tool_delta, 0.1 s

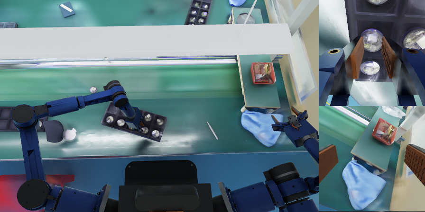R 519 937 351, -5 60 80, 88 -35 32, 75. L -92 1232 376, 20 98 -5, 24 0 97, 23. Camera 1295, 0 93 38, 100 0 0

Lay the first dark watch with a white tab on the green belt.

R500500500500500500500 L498501505500500500502
